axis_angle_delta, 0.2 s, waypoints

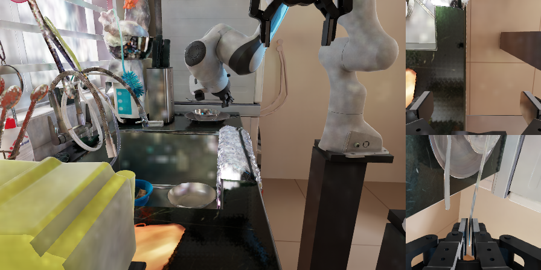R 406 -309 131, -32 -80 -51, 11 -56 82, 5. L 319 254 312, -2 -1 -100, -100 -2 2, 85. Camera 432 704 296, 7 -95 -29, -100 -7 0

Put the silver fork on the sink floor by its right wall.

right position: 0.4 0.2 0.0; rotation: 0.60 -0.61 0.51 0.1; gripper: 0.0
